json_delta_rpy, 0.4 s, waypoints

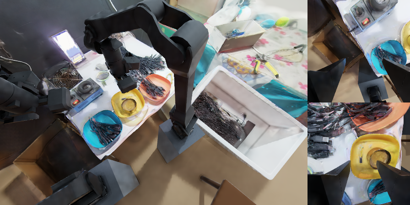R 275 -78 84, -11 -1 -99, -99 5 11, 51. L 246 178 163, 17 -2 -99, -31 -95 -3, 75. Camera -68 -3 509, 42 -28 -87, -55 -83 0

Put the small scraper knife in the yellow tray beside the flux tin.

{"right": {"position": {"x": -18.1, "y": -89.8, "z": 53.5}, "rotation": {"roll": -2.9, "pitch": -9.9, "yaw": 19.1}, "grip": 0.82}, "left": {"position": {"x": 0.0, "y": 0.1, "z": 0.1}, "rotation": {"roll": 0.0, "pitch": -0.1, "yaw": 0.1}, "grip": 0.89}}
